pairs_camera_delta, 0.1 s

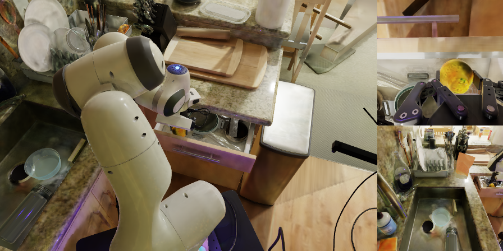R -40 23 1159, -1 62 79, -96 -24 18, 66. Camera 1003, 1 -61 -80

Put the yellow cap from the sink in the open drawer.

position x=+2 y=-4 z=+21 rotation rx=+0.8 ry=+0.1 rz=+0.0 grip=-40
